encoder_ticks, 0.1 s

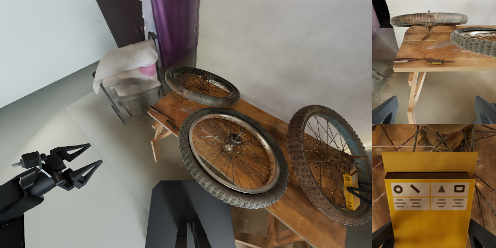R joints -7 77 86 -35 -63 60 -44, 235 -641 90, 51 41 -76, 27 -91 -31, 73. L joints -30 -22 45 103 52 -74 -33, 324 333 238, 71 -64 -29, -67 -74 1, 79. Torso joints 40. Base. Camera 218 24 619, 50 0 -87, 0 -100 0
1964,2923,3021,1647,1329,2736,1546,73,1708,1795,2556,3225,2635,1201,1674,79,40,0,0,2048

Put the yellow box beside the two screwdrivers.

1966,2925,3021,1643,1327,2733,1546,63,1708,1795,2556,3225,2635,1201,1674,80,40,0,0,2048
